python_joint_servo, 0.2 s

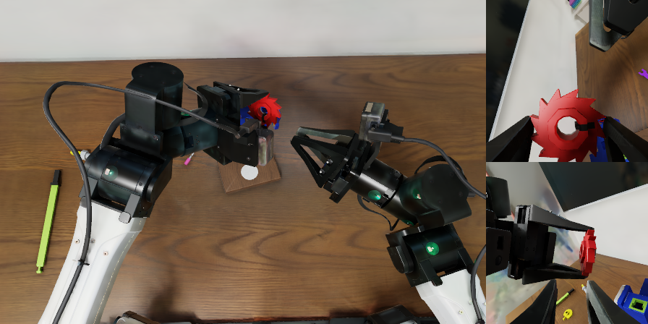R joints 17 58 54 11 -41 33, 286 -52 437, 54 84 9, 76 -44 -47, 23. L joints -23 83 97 -41 37 73, 335 7 432, 44 -82 -36, -62 0 -78, 53. Camera 50 42 932, 38 -1 -93, -3 -100 0
right.servo_j([0.288, 1.006, 0.942, 0.194, -0.708, 0.579])
right.gripper.move(0.023)
left.servo_j([-0.395, 1.451, 1.701, -0.713, 0.648, 1.278])
left.gripper.move(0.053)

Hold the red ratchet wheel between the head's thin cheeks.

right.servo_j([0.308, 0.992, 0.906, 0.210, -0.653, 0.632])
left.servo_j([-0.383, 1.426, 1.699, -0.699, 0.672, 1.293])
left.gripper.move(0.013)
